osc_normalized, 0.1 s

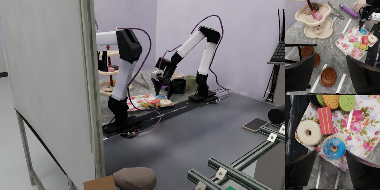R 131 -80 40, -18 67 -72, 98 19 -7, 86. L 250 270 247, 45 -83 -34, -88 -47 0, 85. Camera -881 879 583, 73 -58 -36, -62 -78 0

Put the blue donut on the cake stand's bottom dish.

[-0.005, 0.009, -0.022, 0.000, 0.000, 0.000, -0.98, 0.000, 0.000, 0.000, 0.000, 0.000, 0.000, -0.97]
